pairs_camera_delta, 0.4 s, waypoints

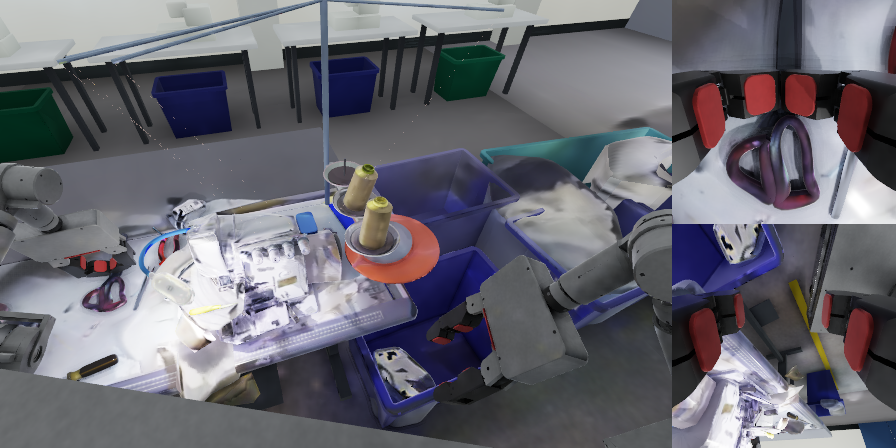R 223 297 679, -38 64 67, -9 70 -71, 106. L -652 134 949, -11 46 88, 96 -19 22, 1. Base. Head 8 45. Camera 774, 1 -71 -71

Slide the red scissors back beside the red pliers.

R: position x=+0 y=+0 z=+0 grip=-1 | L: position x=+3 y=+9 z=-11 rotation rx=-0.6 ry=-1.6 rz=-2.1 grip=-1 | base forward=+0 left=+0 turn_left=+0.0 | head pan=-0.1 tilt=+0.0
